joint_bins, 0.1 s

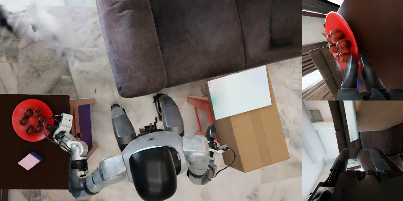R joints 45 2 -34 44 83 34 70, -20 -283 724, 86 -44 -28, -24 13 -96, 48. L joints 28 54 5 -27 23 61 -23, 174 388 778, 44 54 -71, -44 -56 -70, 6. Camera 204 -1 1898, -3 -4 -100, -26 -97 5

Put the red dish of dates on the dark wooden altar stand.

128 128 128 128 128 128 128 164 128 128 128 128 128 128 128 0
